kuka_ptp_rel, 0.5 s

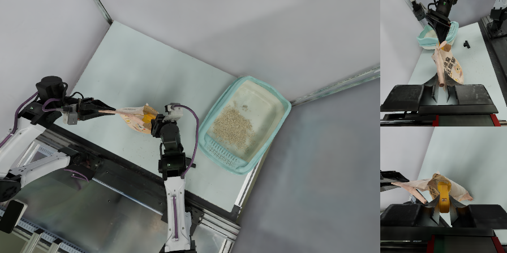R joints 31 90 73 -14 -21 28, 342 -6 236, 50 71 -49, 45 -70 -56, 21. L joints 3 72 54 -22 77 62, 295 167 265, 23 -96 -14, -91 -16 -38, 12. Camera 313 -176 907, 11 4 -99, 44 -90 1

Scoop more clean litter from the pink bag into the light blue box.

R: PTP_REL {A1 0.01, A2 -0.13, A3 -0.03, A4 -0.12, A5 0.00, A6 -0.06}
R: GRIP(0.0)
L: PTP_REL {A1 0.00, A2 -0.08, A3 -0.01, A4 -0.23, A5 -0.09, A6 0.54}
L: GRIP(0.0)
